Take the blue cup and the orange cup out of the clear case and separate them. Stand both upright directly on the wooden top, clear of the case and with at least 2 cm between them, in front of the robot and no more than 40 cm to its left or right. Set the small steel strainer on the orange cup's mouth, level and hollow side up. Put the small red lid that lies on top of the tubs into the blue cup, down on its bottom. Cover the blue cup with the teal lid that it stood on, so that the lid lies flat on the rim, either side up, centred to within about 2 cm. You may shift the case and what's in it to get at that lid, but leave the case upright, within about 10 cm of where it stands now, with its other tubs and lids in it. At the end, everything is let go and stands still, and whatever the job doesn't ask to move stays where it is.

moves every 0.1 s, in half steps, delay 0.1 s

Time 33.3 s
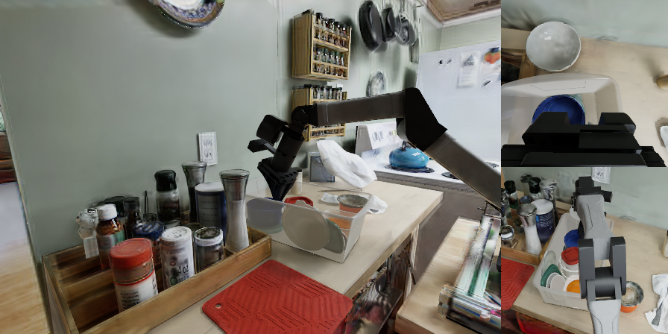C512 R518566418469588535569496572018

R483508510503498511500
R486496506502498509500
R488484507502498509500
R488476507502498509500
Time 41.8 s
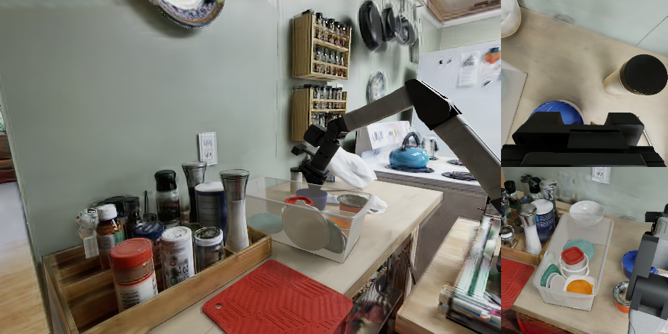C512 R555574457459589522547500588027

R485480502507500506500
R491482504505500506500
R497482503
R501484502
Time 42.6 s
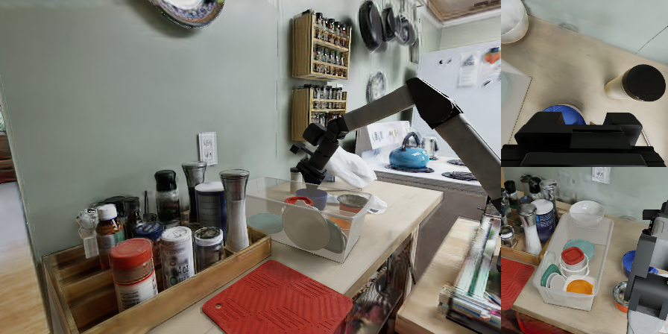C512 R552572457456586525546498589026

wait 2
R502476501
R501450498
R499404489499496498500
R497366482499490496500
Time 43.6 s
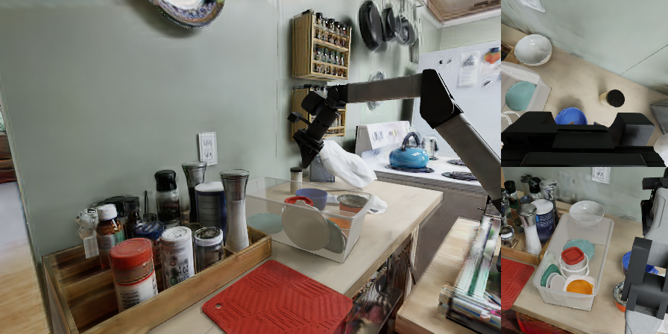C512 R545541452451583525536494593050

R494514303483438460524
R496520312486442463508
R494516327492450471507
R492514340495456476500
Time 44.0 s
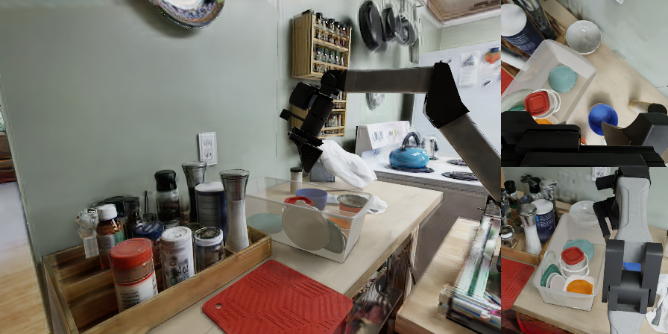C512 R539542422459591505505496600075

R496512362498464479500
R498514383499470481500
R507514419501478484500
R514514446501486484500
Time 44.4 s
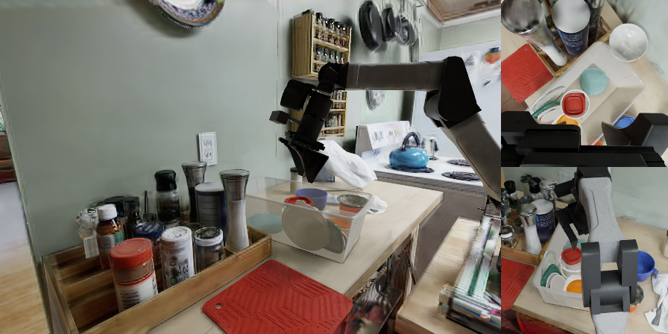C512 R534543400463593496486498599075

R518512474500492485500
R521512492502496486500
R518512501501498488500
R516510503503500490500
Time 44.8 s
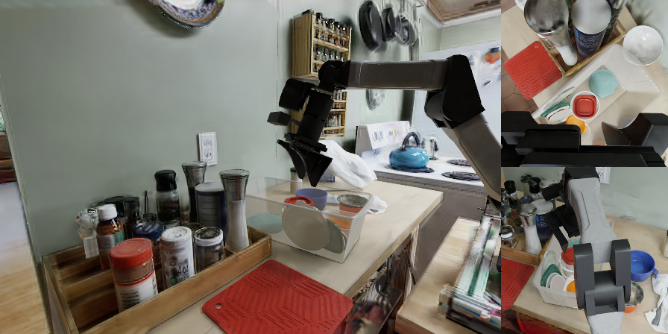C512 R534543396465594495483499599075

R515510504503500490500
R515510504503500490500
R513510504503500490500
R510508503502498492500
R505508504
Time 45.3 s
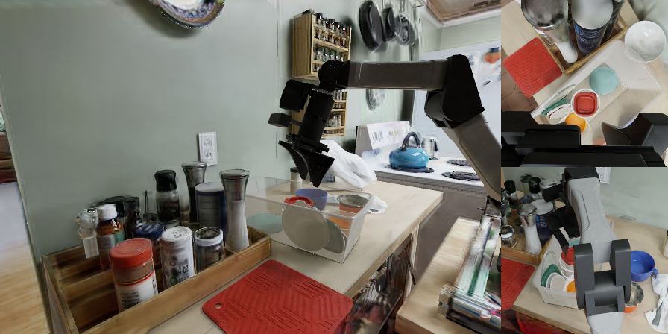C512 R536544396469595495484500599075

R499506504
R495506503
R493506502
R495510503
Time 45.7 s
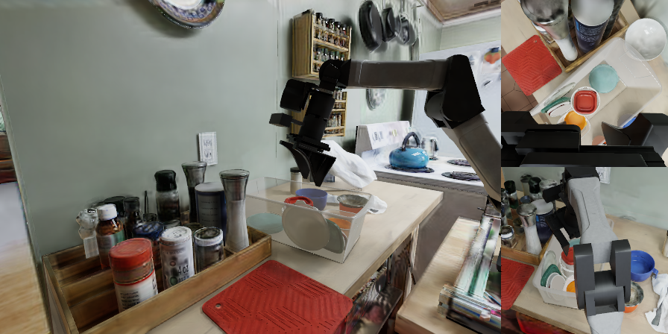C512 R536543396469595496483499599075

R498512501
R498510499
R498506499
hold
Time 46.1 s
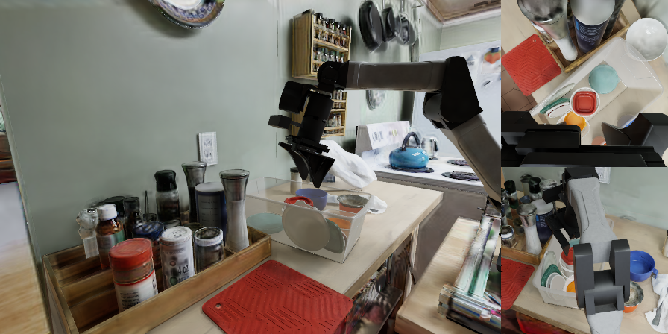C512 R536544397470595496482499598075

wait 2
R484516497
R466534494
R456558496
R450574494
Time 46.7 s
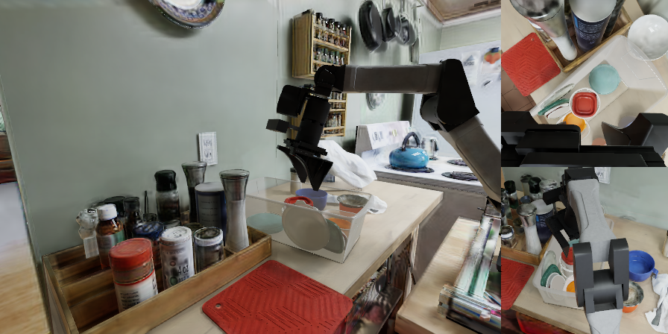C512 R535547397472596495482500598075

R458564494502500507500
R468556495502502509500
R475536499502502509500
R477516502501502511500
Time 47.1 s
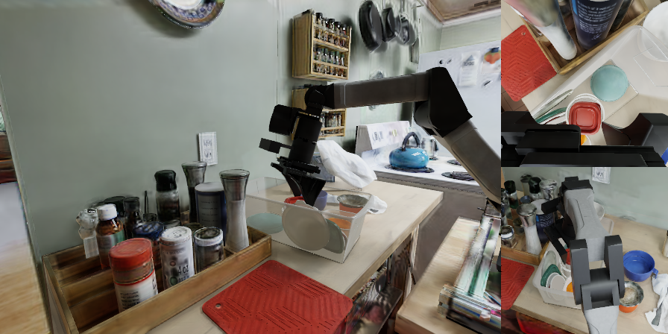C512 R532559396474596494481501598075

R477500502503502511500
R481498501502502509500
R485500500502502507500
R488500499500504506500
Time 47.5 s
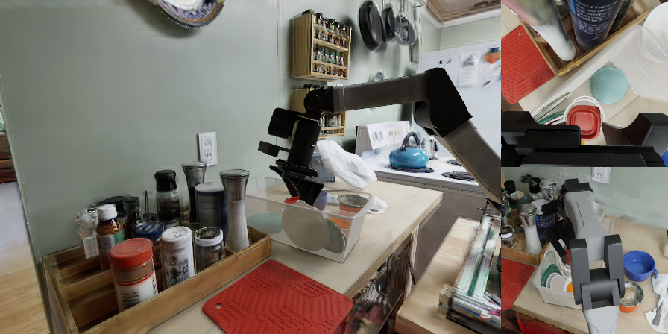C512 R531559396472596495481500598075

R490500499500504506500
R494498498
R497494497
R497488497
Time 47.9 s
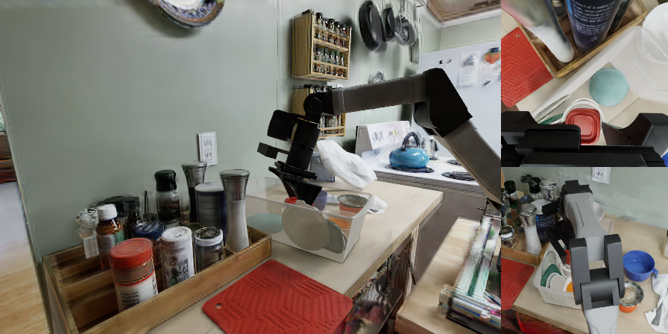C512 R529560396470595495482500598075

R499488498
R501488498
R502490501
R502490501
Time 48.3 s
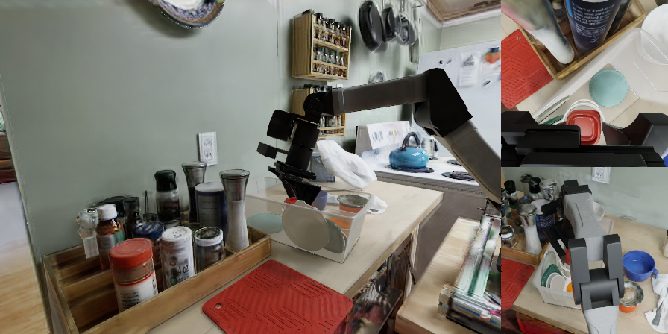C512 R529560396470595495483500598075

R502490501
R502490501502498501495
R502490501502498501495
R502492501500498500490
R502494501500498500490
R502496501500498500490
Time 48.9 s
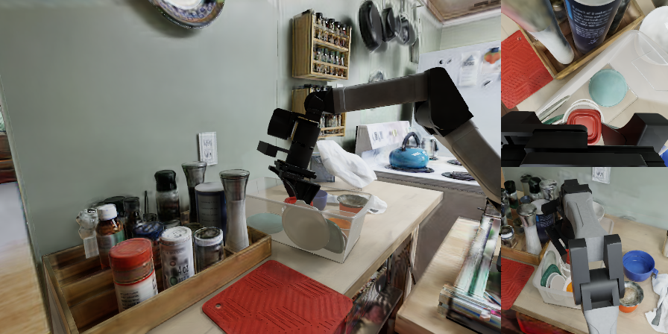C512 R529560396470595495483499599066

R502496499500500500490
R502496499500500500495
R502498499500500500495
R502478499500500500495
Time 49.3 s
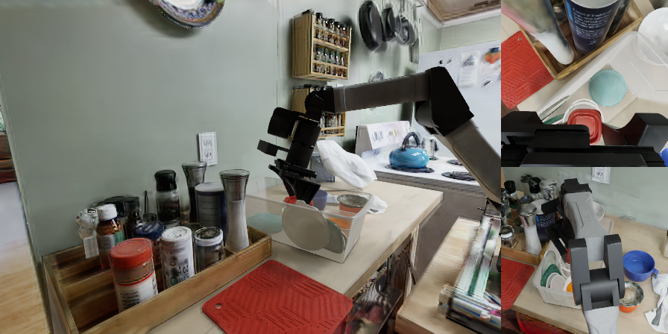C512 R529559396469595496483499599065

R502458499501500498505
R505428506500502500500
R506412514500504500500
R534438554499520496500
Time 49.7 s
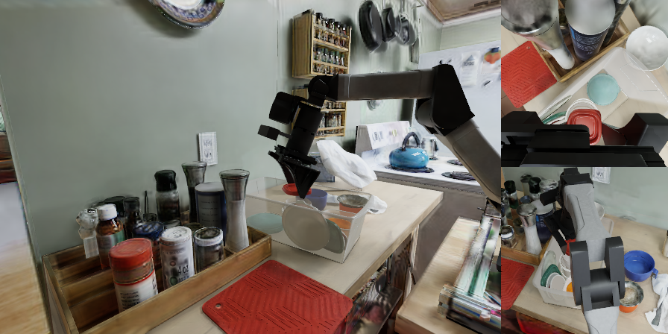C512 R527544397461592498483495598065

R563474591497534489500
R587526631496548484500
R596532657498558491500
R585524660502556501500
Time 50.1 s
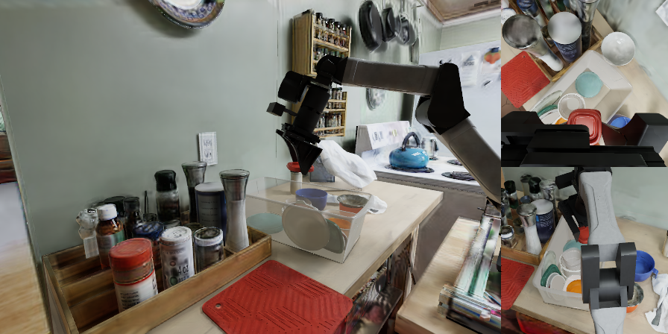C512 R538541412465594504501497600065

R556508660508548515500
R533506647509534519500
R529518631508522515500
R519524601505510510500
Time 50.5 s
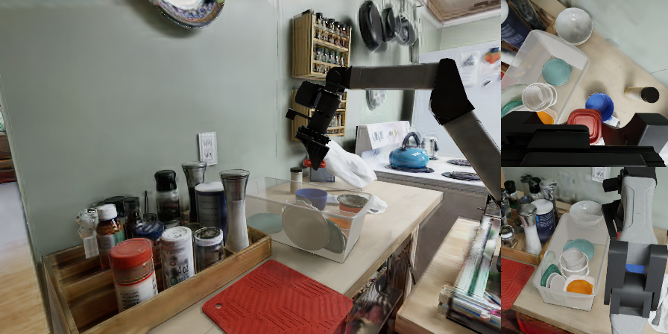C512 R550541435463592515525494597065

R511528576503502505500
R499530546
R489532524497494503500
R482532513497494503500
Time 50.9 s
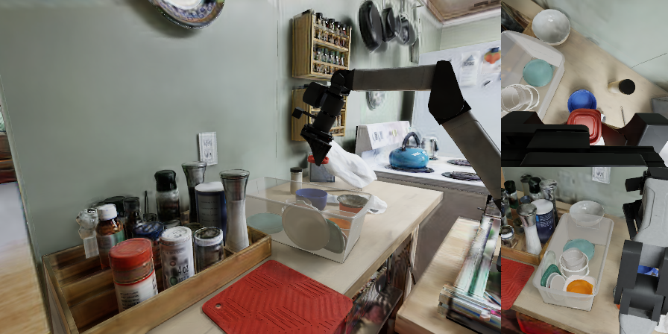C512 R554540444463591519528491596065

R480532511495496503500
R480532511495496503500
R481532509495496503500
R483530510
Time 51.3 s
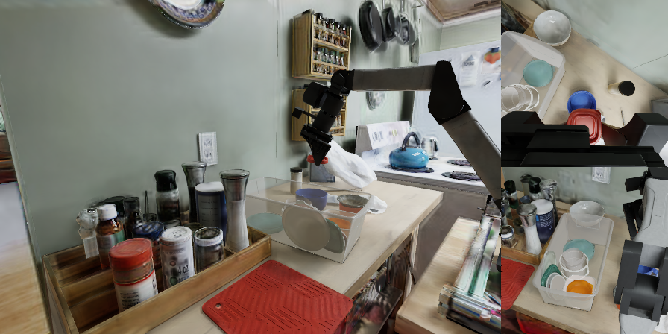C512 R553540444462590519527491596065

R488526507
R493516504
R499504504
hold
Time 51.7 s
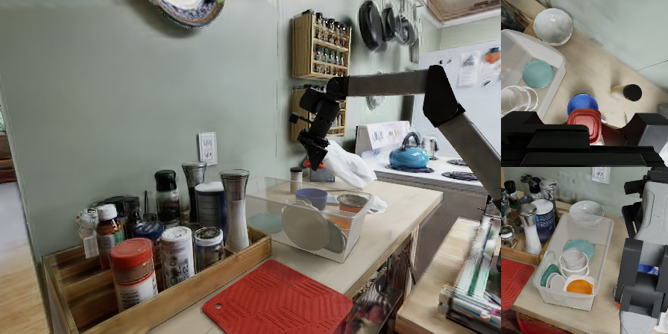C512 R551545445461591516525493597065

R501498502
R504498501
R504498501
R504498501
R504498501
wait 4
R494526500501500498490
R487556502
R480592505
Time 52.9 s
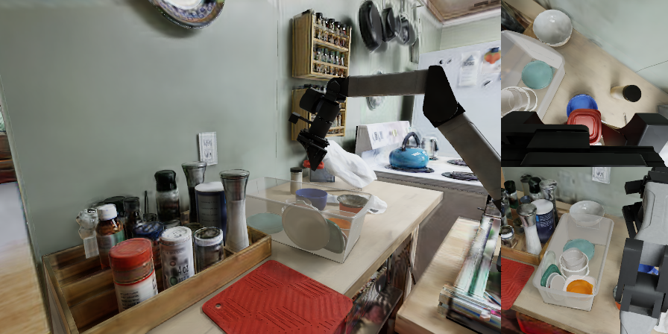C512 R551547445460590517525493597064

R476614505
R475608507
R476602510
R479588507
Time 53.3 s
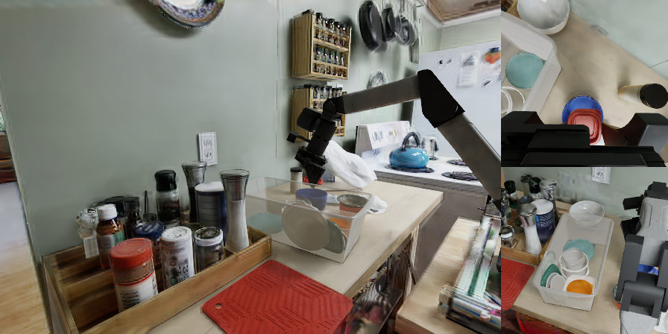C512 R550563446462591515525494597064

R481578507
R482552505
R485534502
R490520499502502501514
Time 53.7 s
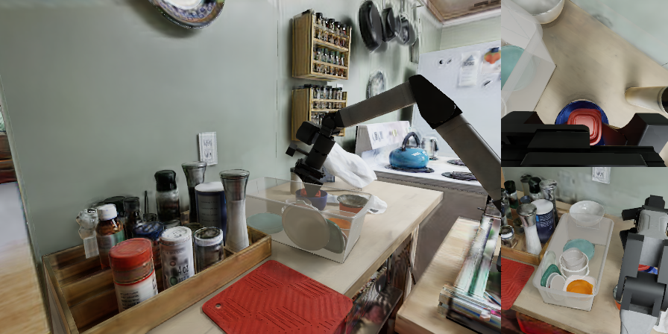C512 R549570447461591516525494597064

R493518496500502500511
R498520491499502498509
R501520490
R501518490
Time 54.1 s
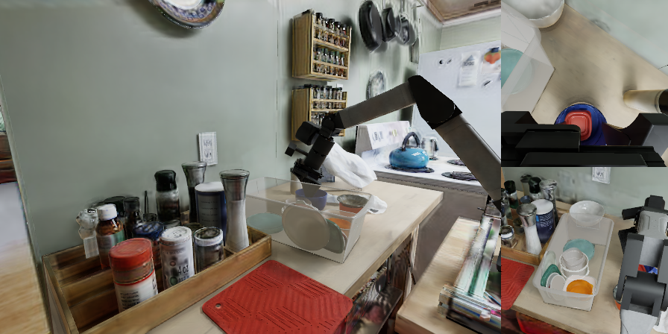C512 R548571447460590517525493596075

R500512492
R500510494
R501508498
R502504501
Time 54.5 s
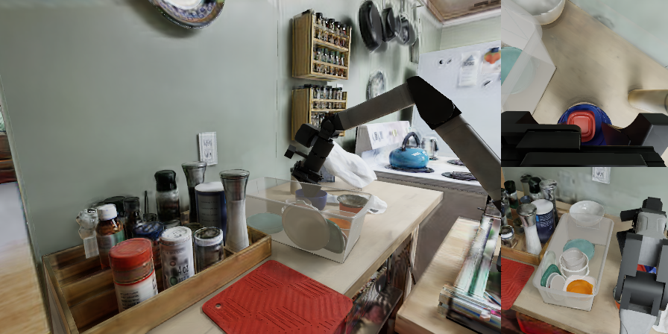C512 R548572446460590516526494596075

R502502501
R502502501
hold
R502476501
R502452501
R500412500
R501376498502504501500
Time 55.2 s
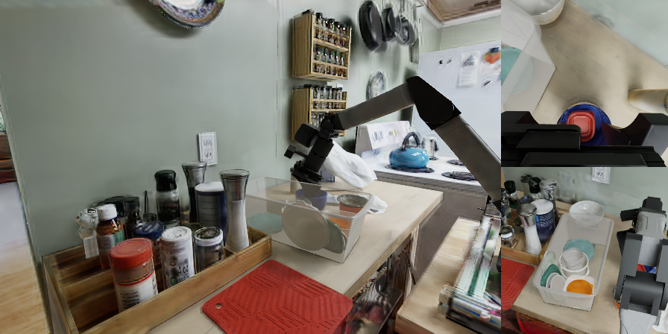C512 R547569447460590517526494596075

R498348487504512501500
R503340470502520499500
R488364428504538499475
R470398394506554502475
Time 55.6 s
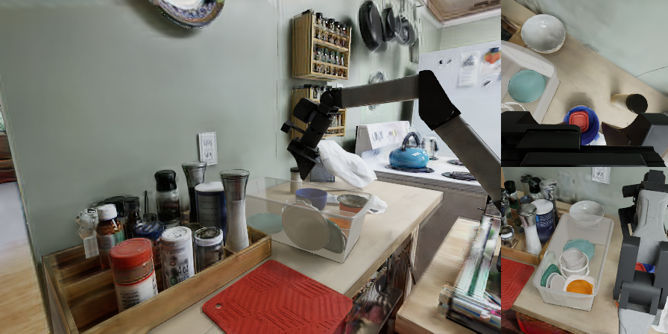C512 R541545447456586527534489593062

R462456364504564499480
R454472358508568502500
R460478385510564507494
R472486415512560508500
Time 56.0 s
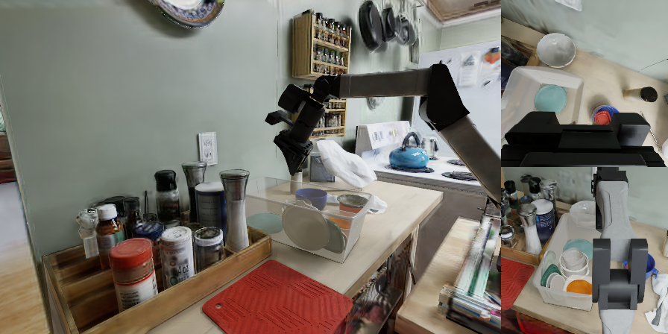C512 R529544421464585538555486583041

R487492451510552507500
R495498476509544505500
R506494495506532502500
R512486503504520501500
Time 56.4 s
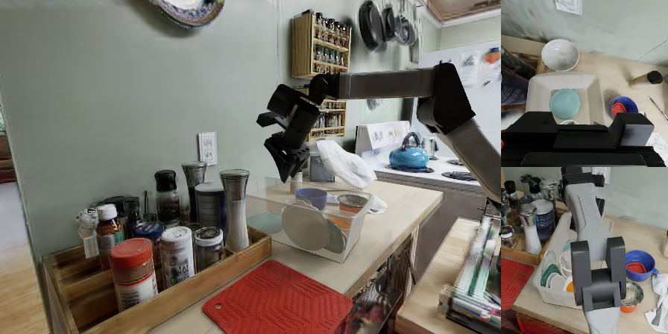C512 R525547413470582548571485569041

R515478506502512501500
R513476504
R512476501
R512478501
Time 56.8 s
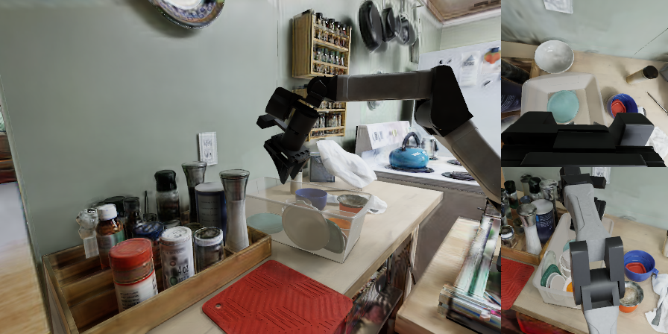C512 R525546414472582550574485566041

R510482501
R510488501
R508490502
R502490501
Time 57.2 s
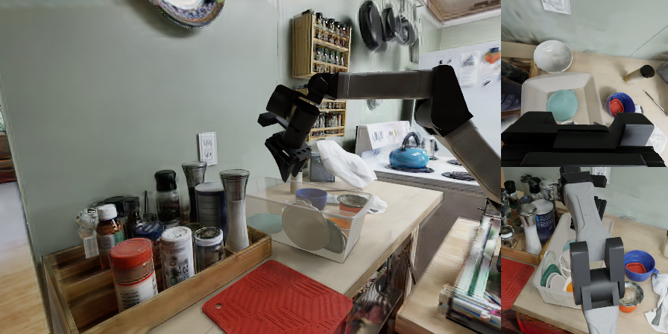C512 R526545414473582550574484565041

R500490500
R498492499
R499492502
R498492501
R498492499
R498492499
R500494500
R500494500
R500494500
R498494499
R500494500
R500494500
R500494500
R500496500
hold
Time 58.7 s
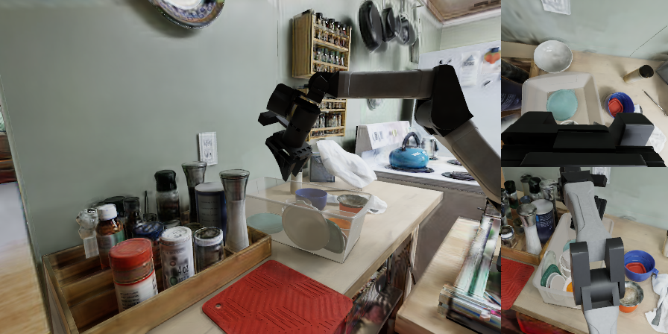C512 R526544414473582551574484565041

hold
hold
R498506499
R498506499
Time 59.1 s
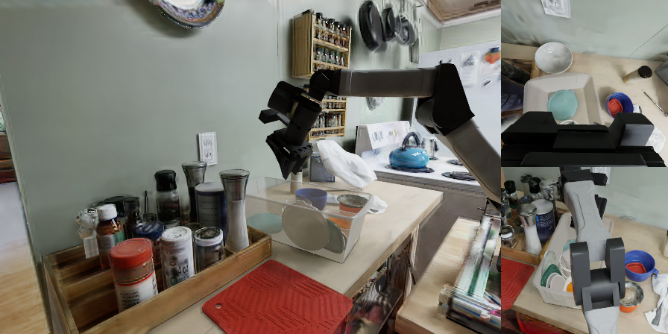C512 R526543414472582551574484565041

R498506499
R485530515501500498481
R473554528501500498481
R456600546501500498477
R443646561499500496493
R450678558498498493487
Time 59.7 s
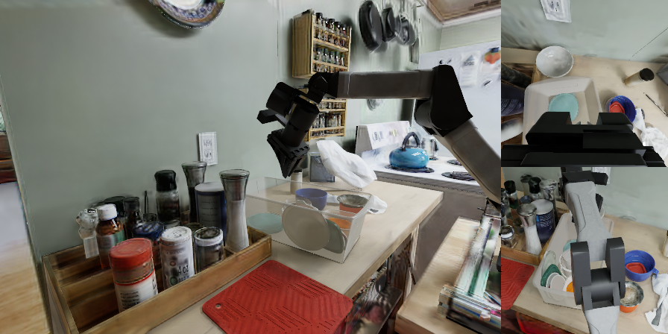C512 R522548418470580552575486564000

R460686545496498491500
R472650523497496495500
R470612510498494501500
R474572505499494504500
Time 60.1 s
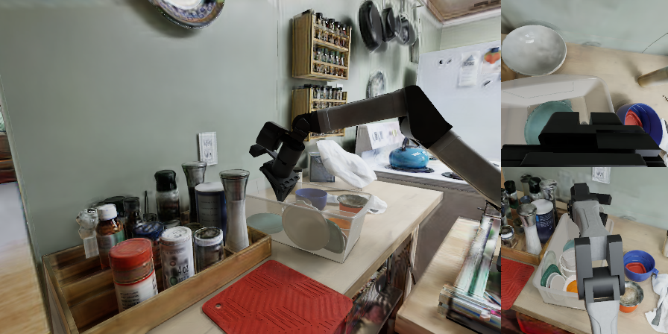C512 R520570423475582552575482564000

R476550504497494503500
R483544501
R490546499495496496500
R494548498495496496500
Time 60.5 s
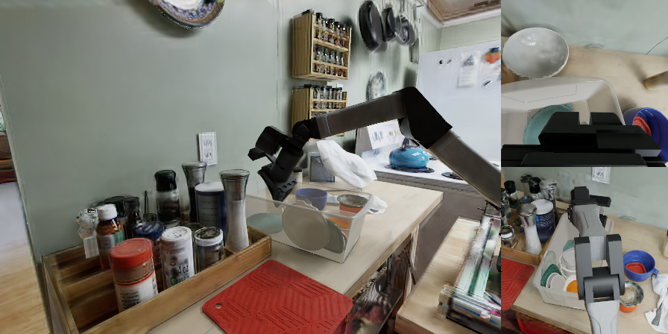C512 R518570424472580553575484564000

R496548499495496494500
R499544498495496494500
R502536499495498494500
R502518501
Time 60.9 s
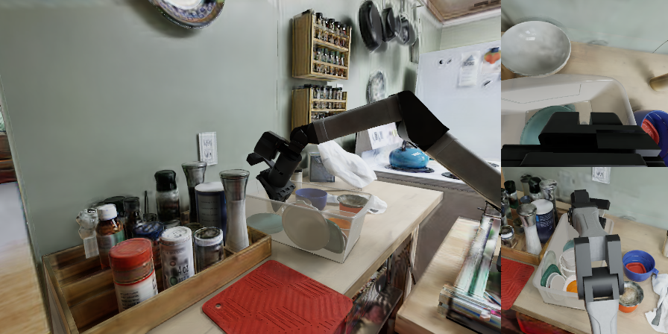C512 R517576423473582551574484565000

hold
R499494502
R499494502
R500494500
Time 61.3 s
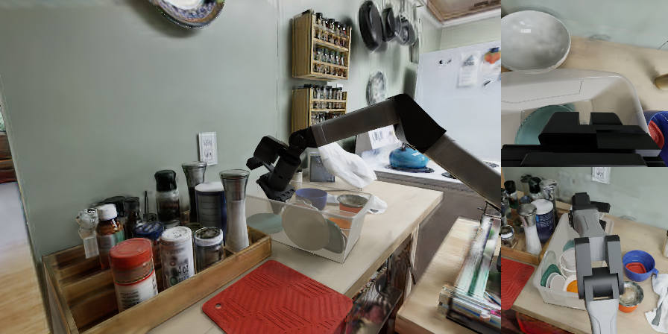C512 R517577424473582550574484566000

R500494500
R500494500
R500494500
R500494500
R500494500
R500494500
R492494491501498502500
R486492483
R480494476501490504500
R475494472499484504500
R469494464496474505500
R465494457494470505500
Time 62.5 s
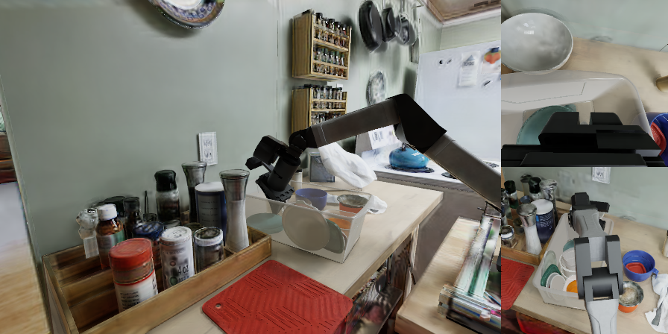C512 R516577423471582550572484567000

R470494446491476504500
R475492435486484504500
R490492418483502501500
R505490402480520498500
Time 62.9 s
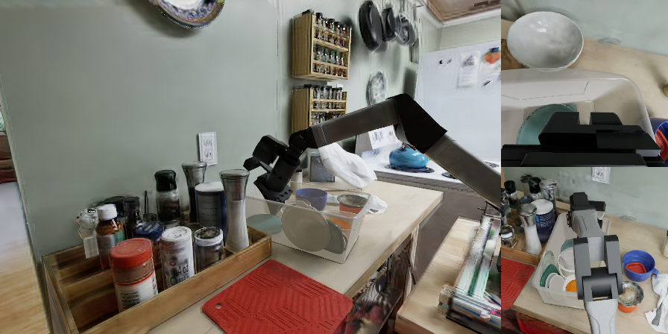C512 R514577420468582547568486572000

R502490407484518499500
R494488421487510501500
R483486435490504505500
R480486440490498507500
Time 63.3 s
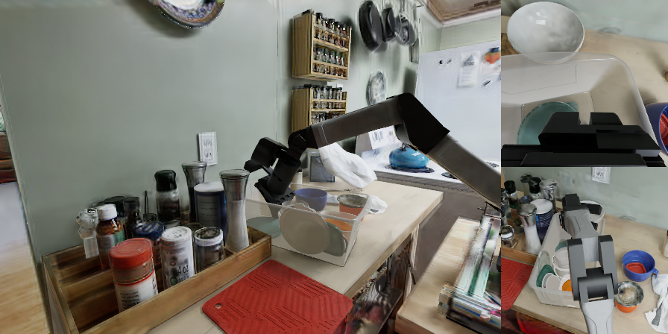C512 R516577415473584547574486566000

R479486442490496507500
R477486441490496507500
R477486441490494507500
R477486441490494507500
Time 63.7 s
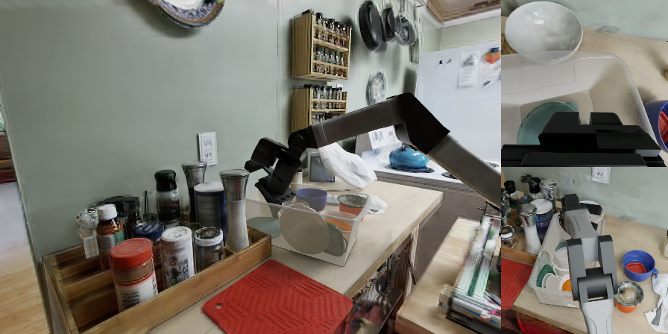C512 R517577415474584548574486565000

R476486445490494507500
R476486447490492507500
R473486455489492509500
R470486466490494512500
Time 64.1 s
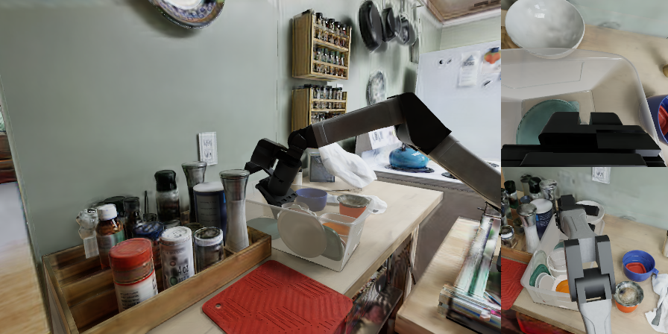C512 R518577411477585547574484566000

R468486474492494514500
R467486478492494514500
R468486480492494514500
R468486480492494514500
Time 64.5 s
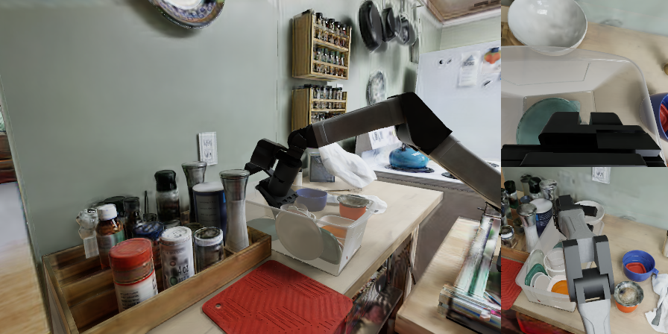C512 R518577410477586546574484566000

R470488483494496515500
R469488485494496513500
R471486485496496513500
R470486487496496513500
